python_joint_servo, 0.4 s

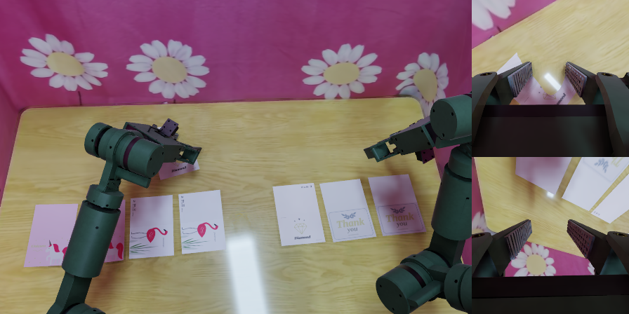R joints -64 112 -105 122 -15 -129 -15, 472 -316 112, 34 15 -93, -41 91 0, 61. L joints -109 -116 117 -90 8 87 10, 569 106 17, 41 -34 -85, -63 -78 0, 60. Camera 54 36 929, 46 -4 -89, -10 -100 0
right.servo_j([-1.125, 1.958, -1.840, 2.126, -0.262, -2.260, -0.255])
right.gripper.move(0.061)
left.servo_j([-1.901, -2.029, 2.044, -1.578, 0.148, 1.525, 0.173])
left.gripper.move(0.060)

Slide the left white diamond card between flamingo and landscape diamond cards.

right.gripper.move(0.060)
left.servo_j([-1.889, -2.064, 2.106, -1.532, 0.215, 1.500, 0.066])
